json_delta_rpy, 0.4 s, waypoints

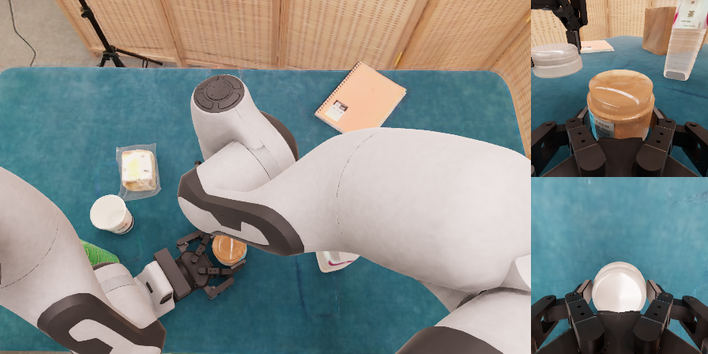R 512 59 83, -1 2 -100, 14 -99 -2, 67. L 383 53 28, 62 -72 -32, -76 -65 -1, 67. Camera 232 -39 823, 38 4 -93, 10 -100 0

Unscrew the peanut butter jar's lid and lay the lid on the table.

{"right": {"position": {"x": 22.5, "y": 9.5, "z": -53.4}, "rotation": {"roll": -1.3, "pitch": -0.3, "yaw": 0.2}, "grip": 0.32}, "left": {"position": {"x": -1.2, "y": -2.3, "z": -4.7}, "rotation": {"roll": 0.5, "pitch": 1.1, "yaw": -0.2}, "grip": 0.32}}
